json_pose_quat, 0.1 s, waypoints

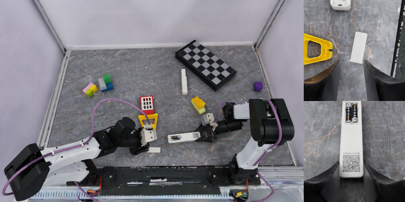R 180 -162 18, -10 93 -37, 99 10 0, 36. L 127 65 51, 14 -75 -65, -99 -16 -2, 36. Camera -164 13 955, 49 3 -87, 0 -100 -3
{"right": {"position": [0.180, -0.162, 0.018], "rotation": [0.418, -0.555, -0.613, -0.376], "gripper": 0.036}, "left": {"position": [0.127, 0.065, 0.051], "rotation": [0.261, 0.689, -0.592, 0.325], "gripper": 0.036}}

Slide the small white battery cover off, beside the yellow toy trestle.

{"right": {"position": [0.179, -0.165, 0.015], "rotation": [0.415, -0.558, -0.618, -0.367], "gripper": 0.009}, "left": {"position": [0.142, 0.078, 0.065], "rotation": [0.212, 0.773, -0.486, 0.349], "gripper": 0.037}}
